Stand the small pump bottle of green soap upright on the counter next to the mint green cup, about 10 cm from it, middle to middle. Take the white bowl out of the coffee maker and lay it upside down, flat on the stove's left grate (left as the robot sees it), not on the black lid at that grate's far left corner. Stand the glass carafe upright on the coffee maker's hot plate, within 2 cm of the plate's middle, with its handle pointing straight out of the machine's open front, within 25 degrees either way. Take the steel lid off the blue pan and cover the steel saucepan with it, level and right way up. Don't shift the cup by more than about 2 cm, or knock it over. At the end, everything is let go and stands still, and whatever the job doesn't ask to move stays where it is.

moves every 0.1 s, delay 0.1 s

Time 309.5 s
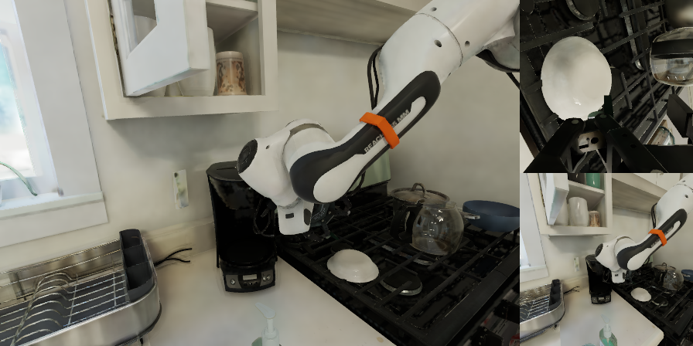C513 R552573402565564541568427506055e607470348

R538478509518520512500
R537481509518520511500
R535485510518521510500
R534487510518521509500
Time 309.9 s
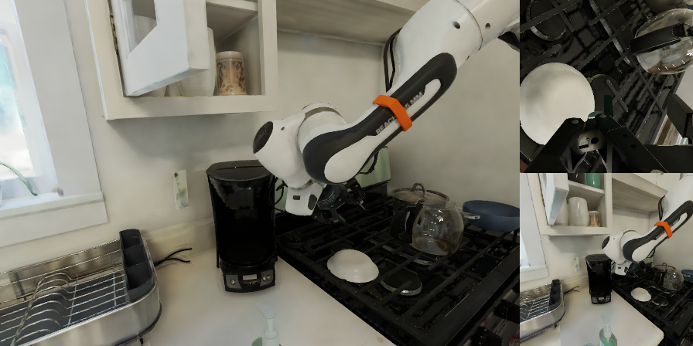C513 R560566406566565538574436479055e613466346

R533489511519522507500
R532491511519522506500
R531492510519523505500
R531492509518524503500
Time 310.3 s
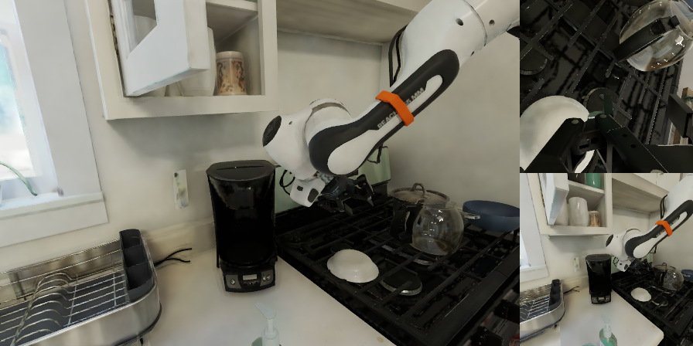C513 R567564411569564535572448453055e616464347

R530492509518524502500
R528492510518525500500
R525493511518525499500
R522496512517525499500
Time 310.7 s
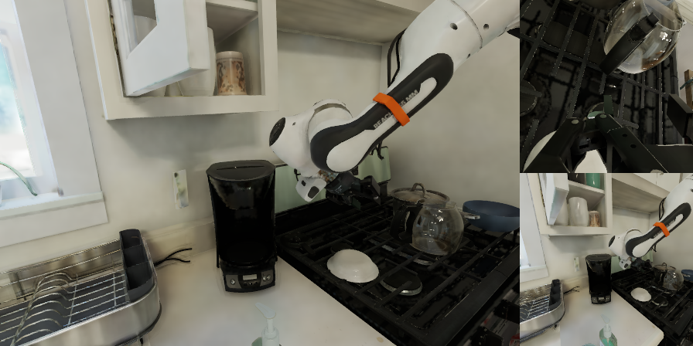C513 R574563415574561529560461430055e616465348

R520499513517526498500
R519501513517526498500
R518501513517526497500
R517501513517526497500
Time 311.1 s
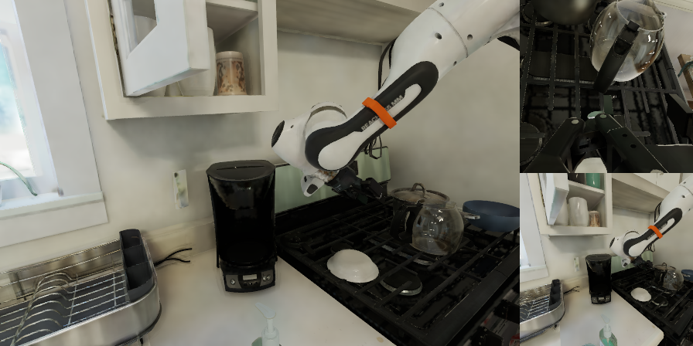C513 R580563420579557520541474413055e614467351

R516500512516525497500
R514500511514523497500
R512499509512520497500
R509498505508514497500
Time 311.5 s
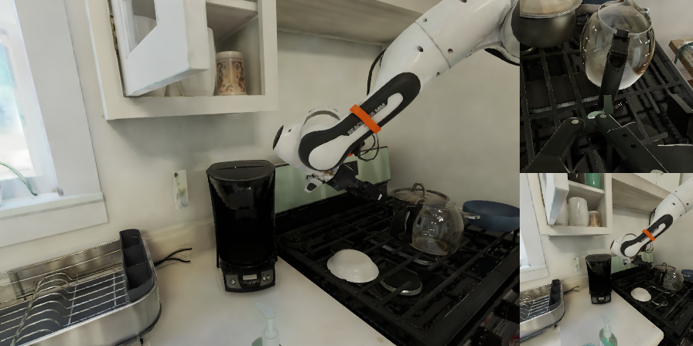C513 R584564424583555510520487403055e611471356

R508498503507512497500
R508498502507512497500
R509498502508513497500
R510498503508513497500
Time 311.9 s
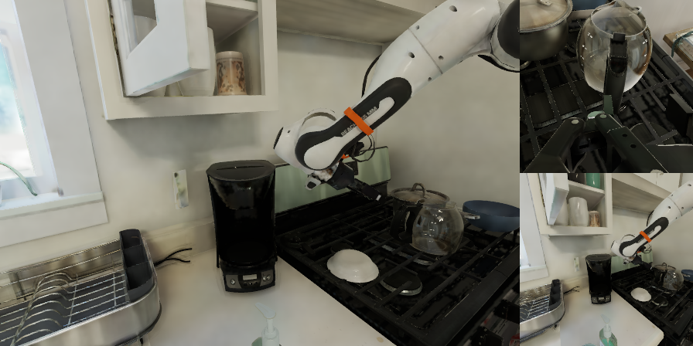C513 R585564426584554505510494401055e610473358

R510498503507512497500
R508498501505509497500
R506497499503506498500
R505497498502505498500
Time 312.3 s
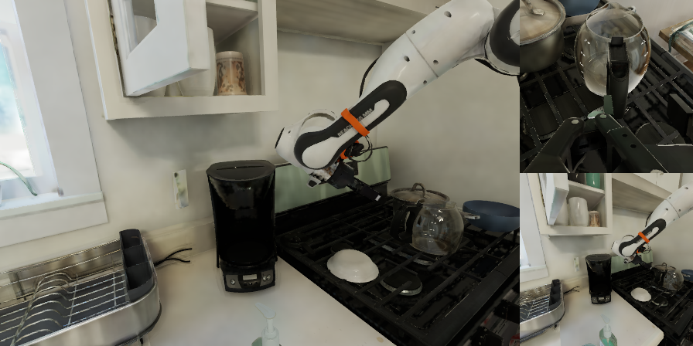C513 R587565428584554501502499400055e609474359

R504496497502504498500
R505496497502504497500
R505497497501504497500
R504498498501503498500
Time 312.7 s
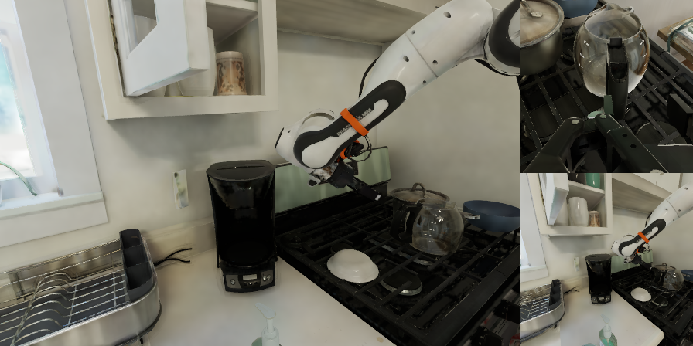C513 R587564428585553500500500400055e609474360

R502499499
hold
hold
hold
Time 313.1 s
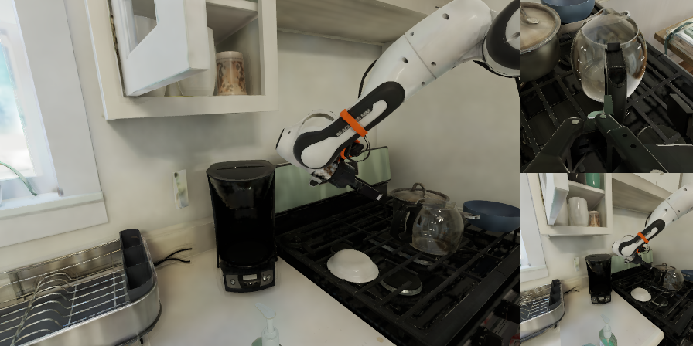C513 R588564428585552498498501400055e609475360

hold
hold
hold
hold
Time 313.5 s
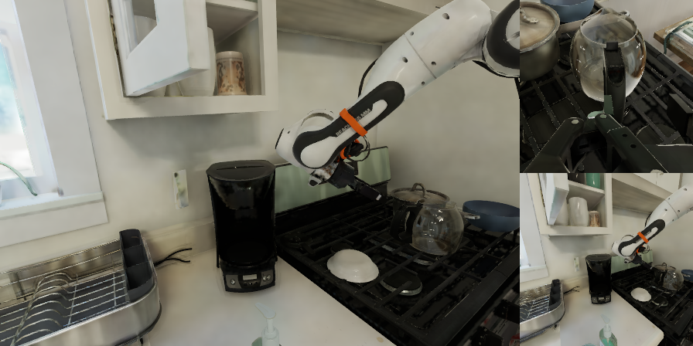C513 R588564427585552498498501400055e609475360

hold
R515502503500497500500
R530504507500495500500
R538505509500494500500
R547507510500492501495
R550508509500491501495
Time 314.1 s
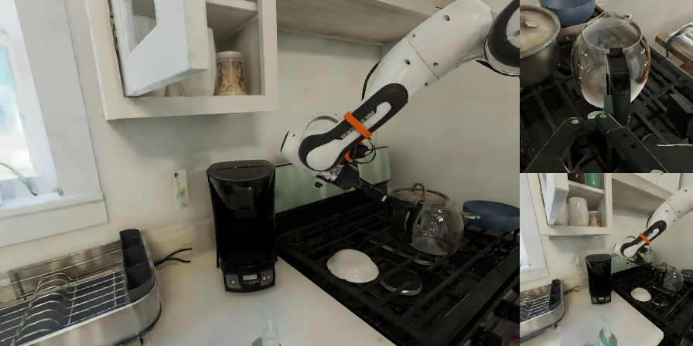C513 R593566429586551498498501400054e611473361

R548507507500490502500
R548511504500491502500
R548516502499492502500
R541515501499493502500
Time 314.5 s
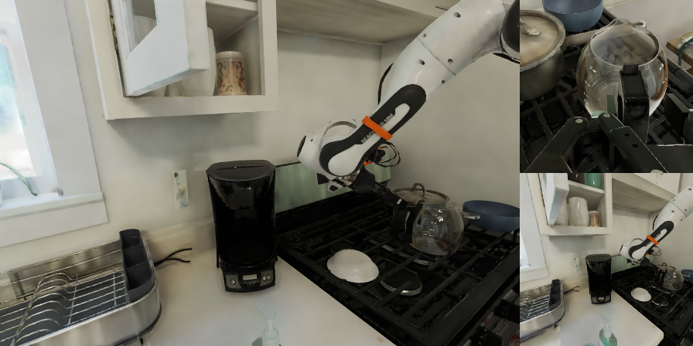C513 R606569431586551501500501400050e617470360

R535514501499494502500
R529511501500494502500
R523508502500494502500
R519506502500494502500
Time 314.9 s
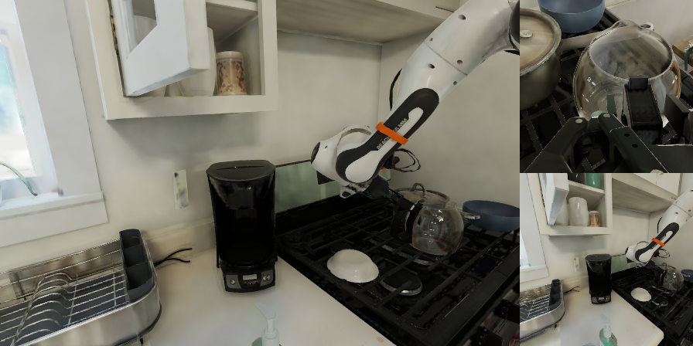C513 R615574431586551501501500400050e620468360

R514502502500494502500
R510500502501495502500
R508499502501495502460
R507498502501495502460
